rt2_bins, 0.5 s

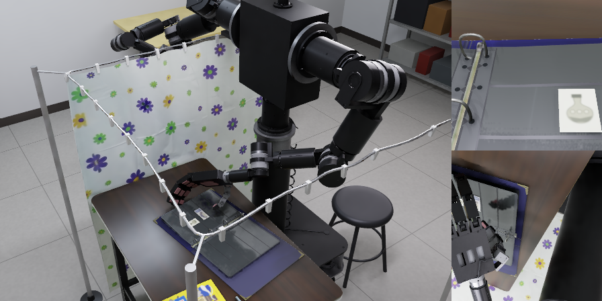R 171 -556 351, -1 -2 -100, -66 75 -1, 117, tips -37 85 167, 69 210 227, 65 238 202, 64 257 169. L 351 -1 61, -13 -25 -96, -95 31 5, 117, tips -31 -93 163, 60 -217 210, 49 -244 186, 45 -261 153. Camera 1128 1295 1386, -46 -68 -56, -83 56 0

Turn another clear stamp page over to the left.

0 128 128 128 128 128 128 0 128 128 128 128 128 128 128 128 128 128 128 128 128 131 138 128 128 128 11 128 128 128 128 128 128 128 128 128 128 128 128
